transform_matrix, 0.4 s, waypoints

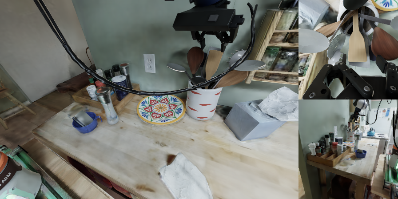R 621 -464 322, 49 -15 -86, 29 96 0, 68. Camera 104 -494 448, 68 43 -59, 48 -87 -8
matrix: -0.819 0.294 0.492 0.621 0.253 0.956 -0.149 -0.464 -0.514 0.003 -0.858 0.322; gripper: 0.068

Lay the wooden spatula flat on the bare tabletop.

matrix: -0.813 0.291 0.505 0.637 0.247 0.957 -0.154 -0.472 -0.528 -0.001 -0.849 0.317
